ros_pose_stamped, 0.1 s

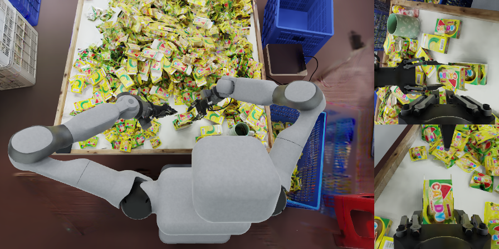R 413 35 73, -21 57 -80, 94 33 -1, 55. L 401 106 168, 21 -62 -76, -27 71 -65, 11. Camera 5 52 1214, 30 0 -95, -1 -100 0
right_pose: {position: {x: 0.4126, y: 0.0347, z: 0.0725}, orientation: {x: -0.549, y: -0.773, z: -0.179, w: 0.263}}
right_gripper: {position: 0.0552}
left_pose: {position: {x: 0.4013, y: 0.1061, z: 0.1675}, orientation: {x: -0.163, y: 0.923, z: -0.345, w: 0.050}}
left_gripper: {position: 0.0107}

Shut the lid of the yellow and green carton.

right_pose: {position: {x: 0.4090, y: 0.0389, z: 0.0728}, orientation: {x: -0.556, y: -0.781, z: -0.160, w: 0.236}}
right_gripper: {position: 0.0146}
left_pose: {position: {x: 0.3981, y: 0.1107, z: 0.1764}, orientation: {x: -0.162, y: 0.922, z: -0.348, w: 0.050}}
left_gripper: {position: 0.0111}
